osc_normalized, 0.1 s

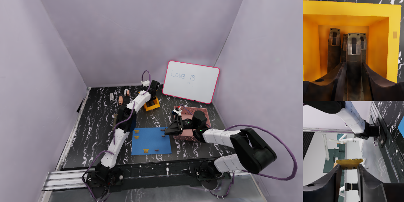R 187 -41 187, 1 100 -5, 12 -5 -99, 25. L 559 43 49, 67 15 -73, 35 -93 13, 22. Camera -124 68 826, 64 -4 -76, -5 -100 1

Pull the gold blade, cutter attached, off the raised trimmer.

[-0.003, 0.002, 0.000, 0.000, 0.000, 0.000, 1.00, -0.001, 0.001, 0.002, -0.007, 0.000, 0.001, 0.14]
